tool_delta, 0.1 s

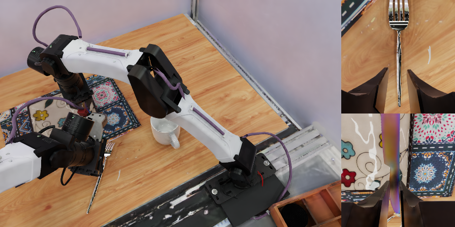R -294 637 470, -15 94 31, 89 -1 45, 15. L -235 670 278, 10 91 41, 98 -2 -20, 28. Camera 721, -3 83 56, 100 4 0

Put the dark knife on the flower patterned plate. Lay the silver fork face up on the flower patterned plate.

R496496518502497501485 L501500500500500500499
